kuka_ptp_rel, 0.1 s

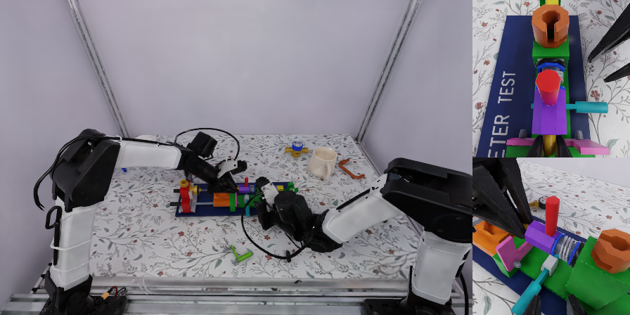R joints 58 107 38 43 23 7, 292 -52 80, 78 49 -38, 56 -83 6, 21. L joints -35 120 83 -20 35 42, 347 29 84, 3 -73 -69, -100 -3 -1, 9. Camera -173 6 660, 77 2 -64, 1 -100 -2

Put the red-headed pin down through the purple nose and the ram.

R: PTP_REL {A1 0.02, A2 0.14, A3 -0.04, A4 0.01, A5 -0.01, A6 -0.04}
R: GRIP(20.9)
L: GRIP(0.0)
